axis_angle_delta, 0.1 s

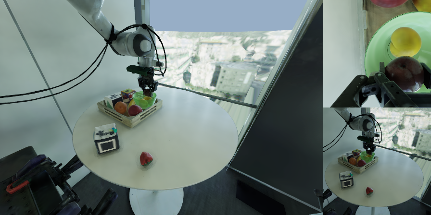R 725 69 102, -1 3 -100, -1 100 3, 55. Camera 240 -365 377, 72 48 -50, 57 -82 3

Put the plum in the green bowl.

position: 0.0 -0.3 -1.3; rotation: -0.92 -0.20 0.33 1.6; gripper: 1.4
